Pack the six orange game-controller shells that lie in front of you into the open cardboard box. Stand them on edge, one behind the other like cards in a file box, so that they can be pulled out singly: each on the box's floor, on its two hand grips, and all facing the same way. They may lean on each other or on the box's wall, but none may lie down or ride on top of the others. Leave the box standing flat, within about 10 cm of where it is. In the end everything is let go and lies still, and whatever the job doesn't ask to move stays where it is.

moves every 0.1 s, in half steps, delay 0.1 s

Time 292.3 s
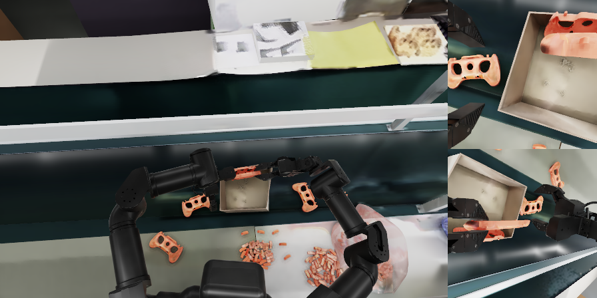C562 R539777369429570508486475596018e615732280 L488801346496600496531497405097e431708314

R500508508492500500490 L485510511506496505500
R502506506 L490508507
R501504504 L493504504e504486501
R502504499 L497500503e506484500
R501504498 L492498509
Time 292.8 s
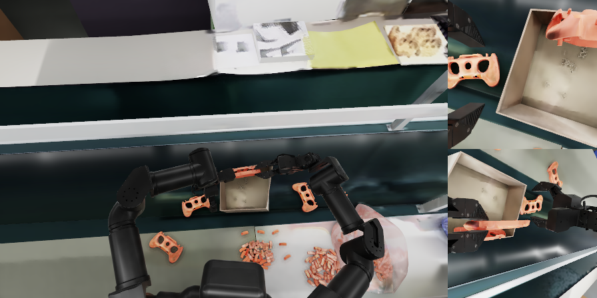C562 R539778370428569506486478597018e613732282 L487803347495600498532500405097e432706314

R501504498 L495498504
R501504498 L495498504
hold
hold
hold
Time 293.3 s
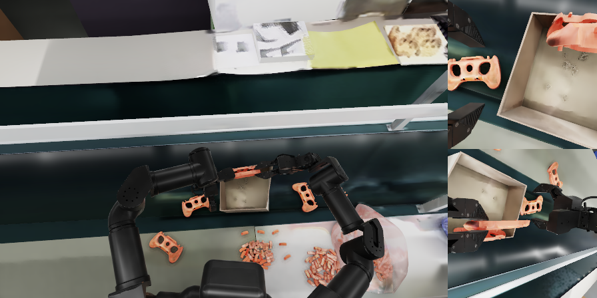C562 R539778370428570505486478597018e613733282 L486802347494600498532500405097e432705314

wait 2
R500530500498500499490 L498516501
R500560500 L496530501499500502500
R497578497493500498490 L493540498
R499574496493502498490 L497536497e511500503
R498546499 L497524497e509490501
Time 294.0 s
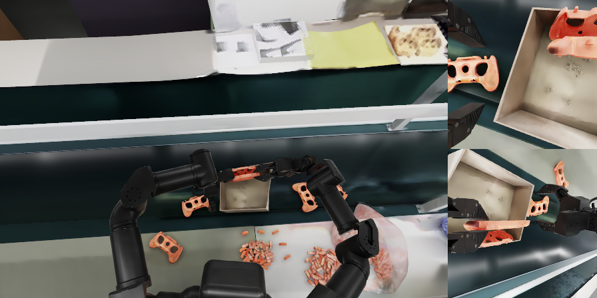C562 R540790371429571504486481597018e610736283 L486809347494600497532499405097e433707315

R499538498496500499490 L492518502
R499536502494500500490 L497518503
R496538501493500498490 L500518500
R496532501 L499516498
R498522501496500499490 L499514498
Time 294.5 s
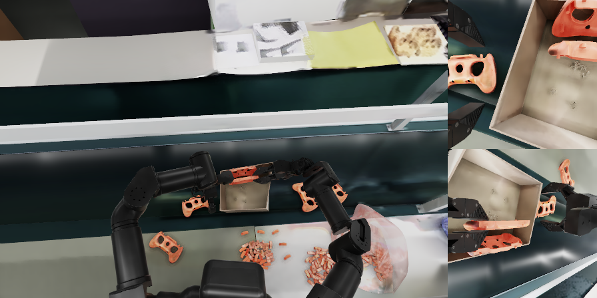C562 R539798371430571501486484598018e605739285 L485813348493600498532500405097e434707315

R499516504 L499514498e509492501
R496510507 L500514500e509492501
R495504512 L495512504
R495504512 L496514501
R495504512498500499490 L499516498
